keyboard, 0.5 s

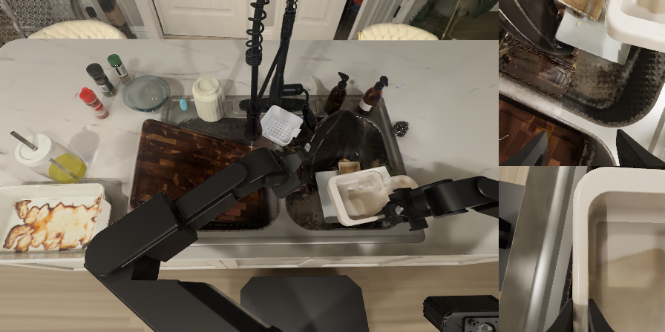R 355 678 175, -48 88 -3, -20 -8 98, 10. L 112 625 263, 47 86 21, 46 -3 -89, 50. Camera 950, 1 90 43, 100 -1 0

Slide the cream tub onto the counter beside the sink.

R> d71 s1 i1 e3 x10 L> a54 r8 s29 i3 q9 l2
